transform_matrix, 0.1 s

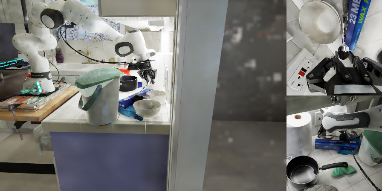R 756 -56 108, 30 25 -92, -85 50 -15, 33. Camera 754 -1189 396, -4 95 -32, 100 4 0
matrix: -0.428 -0.851 0.303 0.756 -0.828 0.504 0.246 -0.056 -0.363 -0.145 -0.921 0.108; gripper: 0.033

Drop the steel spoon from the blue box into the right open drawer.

matrix: -0.439 -0.850 0.292 0.743 -0.831 0.508 0.228 -0.058 -0.341 -0.142 -0.929 0.106; gripper: 0.000
